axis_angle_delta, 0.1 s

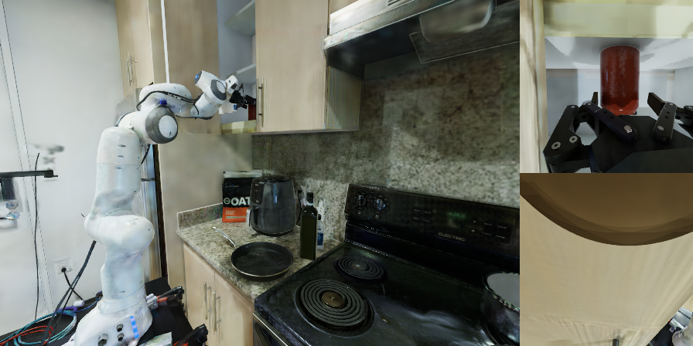R 705 281 737, 95 9 -29, -9 100 1, 88. Camera -36 -738 541, 61 78 -15, 79 -62 -1

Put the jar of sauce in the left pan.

position: 1.1 -0.5 0.3; rotation: -0.36 0.07 -0.93 1.9
